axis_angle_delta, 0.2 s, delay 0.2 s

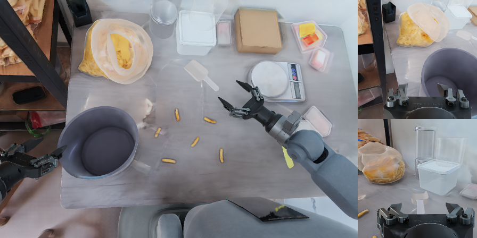R 450 -105 73, 71 63 -32, 66 -75 -1, 88. L 260 402 179, 56 -35 -75, -34 -92 19, 62. Camera 153 204 854, 24 -17 -96, -4 -99 16

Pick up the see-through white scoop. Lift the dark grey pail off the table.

right position: 0.4 0.6 -0.5; rotation: 0.05 0.11 0.99 0.4; gripper: 8.8
left position: 0.0 0.0 0.0; gripper: 6.1
